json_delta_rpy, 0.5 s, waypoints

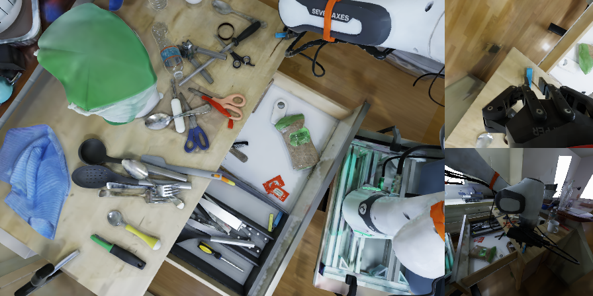R 416 -483 28, -1 1 -100, -38 93 1, 28. Camera 497 25 754, 3 -12 -99, -97 -26 0

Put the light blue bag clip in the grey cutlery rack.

{"arm": {"position": {"x": 6.0, "y": -5.1, "z": -13.8}, "rotation": {"roll": -0.5, "pitch": -0.4, "yaw": -0.7}}}
